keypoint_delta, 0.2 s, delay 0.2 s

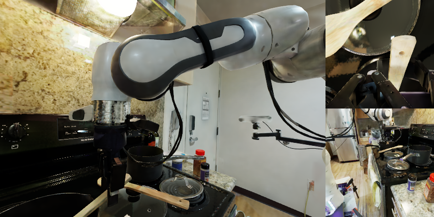R -118 202 309, 2 100 0, 61 -1 -79, 52. Camera 380, 0 -2 100, 100 -5 0

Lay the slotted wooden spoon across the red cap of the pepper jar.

R504503505500499497493501504
